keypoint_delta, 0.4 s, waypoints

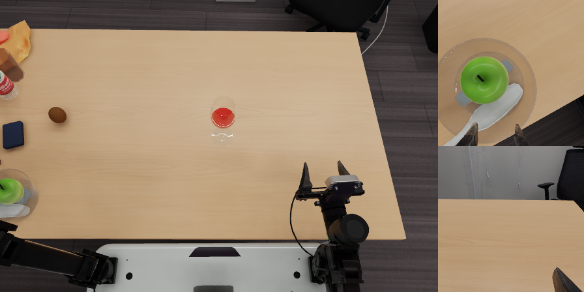R 288 744 270, -7 2 100, 100 3 7, 88. L -588 717 183, 20 91 37, 87 1 -49, 26. Camera 904, 1 91 40, 100 -1 0

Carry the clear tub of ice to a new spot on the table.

L588596503421523470430506464
